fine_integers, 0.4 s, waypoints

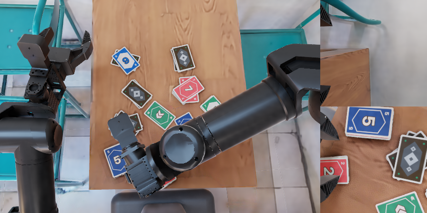R 191 33 39, 0 1 -100, 45 -89 -1, 61. L 578 232 118, 94 -15 -29, -15 -99 1, 94. Camera 189 -1 750, 24 -1 -97, -4 -100 0
19099,3289,3900,-30521,-7184,53,6066,57751,23196,11814,24395,-1769,18022,9440

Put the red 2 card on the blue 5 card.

18274,159,2720,-30439,-7767,-48,6134,57751,23196,11814,24395,-1769,18022,9440
